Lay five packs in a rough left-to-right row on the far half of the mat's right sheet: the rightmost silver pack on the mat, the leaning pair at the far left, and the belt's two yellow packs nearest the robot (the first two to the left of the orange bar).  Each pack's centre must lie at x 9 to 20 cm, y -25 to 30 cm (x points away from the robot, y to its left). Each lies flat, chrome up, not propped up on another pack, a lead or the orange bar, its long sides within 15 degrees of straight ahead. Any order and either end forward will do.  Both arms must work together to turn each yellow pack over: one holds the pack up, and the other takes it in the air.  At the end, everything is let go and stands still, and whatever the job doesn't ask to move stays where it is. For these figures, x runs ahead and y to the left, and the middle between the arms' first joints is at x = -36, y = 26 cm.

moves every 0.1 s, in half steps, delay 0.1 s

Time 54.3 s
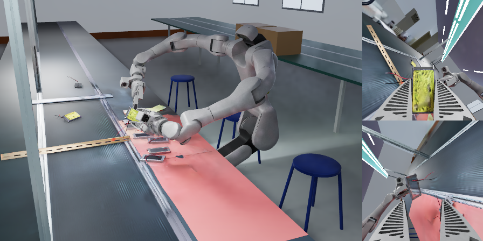C520 R446640700511527404466591522086e500590824 L445639664441503580542416535054e564587606

R506502479487498495500 L497498525521500495490
R507494475482496496500 L493486525528498493490
R505500481486496497500 L496496522522498493490
R505504485488496498500 L496498518521500495490
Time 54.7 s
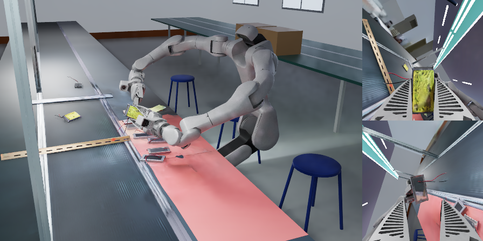C520 R447639696513517402469594512086e497594820 L444639668440494579538410522054e563592607

R503504486488496498500 L495494519523500496490
R505506487489496496500 L496496518521498495490e497532508
R506506489492498497500 L498496512517498495490e503526503
R505506491492498499500 L500506513515500493490
